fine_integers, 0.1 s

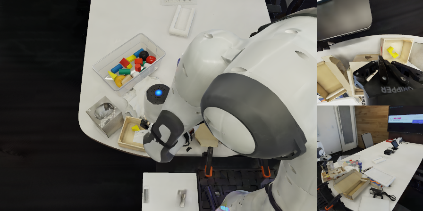R 301 289 138, 2 1 -100, 25 97 2, 0. Camera -10 293 1008, 45 -2 -89, -1 -100 1
30082,28924,13756,3901,30995,245,39

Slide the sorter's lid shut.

31219,29050,13048,3773,31223,-47,0
